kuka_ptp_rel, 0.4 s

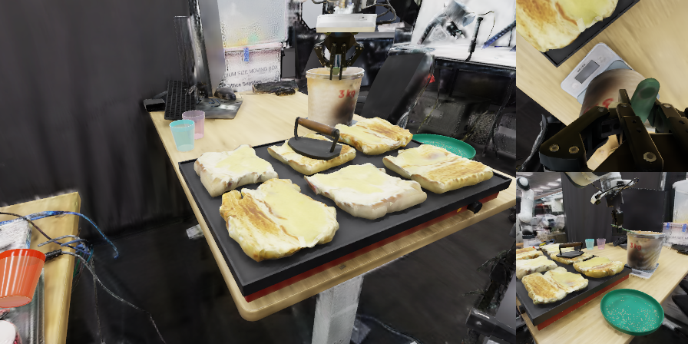R joints 3 37 -23 -85 8 130 33, 722 -227 210, 13 -18 -98, 82 58 0, 21. Camera 205 528 382, 66 -57 -48, -66 -75 -2

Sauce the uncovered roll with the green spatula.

PTP_REL {A1 0.13, A2 -0.23, A3 -0.15, A4 -0.38, A5 0.09, A6 0.21, A7 -0.18}
GRIP(20.5)
